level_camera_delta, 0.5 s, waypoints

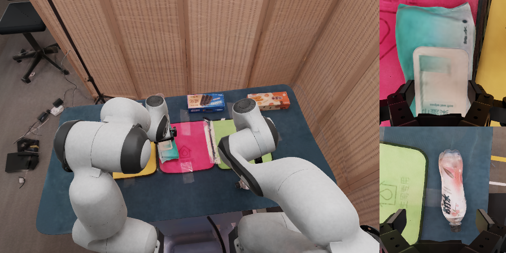R 250 886 402, 29 95 -7, 18 -13 -97, 85. L -149 1052 561, 0 100 -1, -97 0 -23, 64. Camera 1101, -2 85 52, 100 2 0

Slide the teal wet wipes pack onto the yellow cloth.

R501499499500499500500 L477497496500501500460
